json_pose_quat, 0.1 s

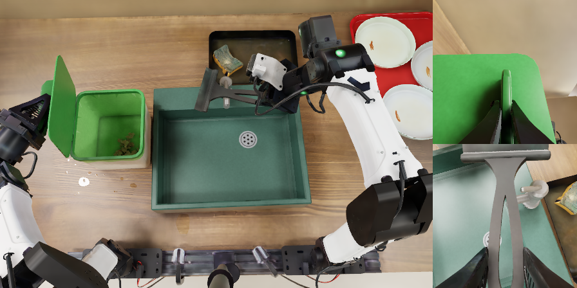R 363 -98 217, 15 55 -82, 96 -28 -1, 31. L 329 360 285, 88 -46 -11, 2 -20 98, 9. Camera 30 4 900, 31 1 -95, -2 -100 -1
{"right": {"position": [0.363, -0.098, 0.217], "rotation": [0.182, -0.764, -0.572, -0.237], "gripper": 0.031}, "left": {"position": [0.329, 0.360, 0.285], "rotation": [0.540, 0.668, 0.329, 0.392], "gripper": 0.009}}

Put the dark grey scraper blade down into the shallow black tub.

{"right": {"position": [0.362, -0.098, 0.217], "rotation": [0.197, -0.764, -0.567, -0.237], "gripper": 0.000}, "left": {"gripper": 0.000}}
